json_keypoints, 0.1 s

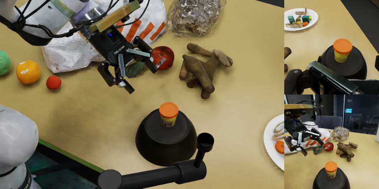R 346 -179 168, -14 -86 -50, -99 16 -1, 83. Camera -214 -512 863, 56 34 -75, 52 -86 0
{"arm": {"points": [363.0, -75.7, 227.0, 397.3, -187.1, 168.0, 295.4, -170.1, 167.1]}}

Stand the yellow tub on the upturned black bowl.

{"arm": {"points": [361.7, -74.9, 232.0, 395.7, -185.7, 171.7, 293.9, -168.8, 171.6]}}
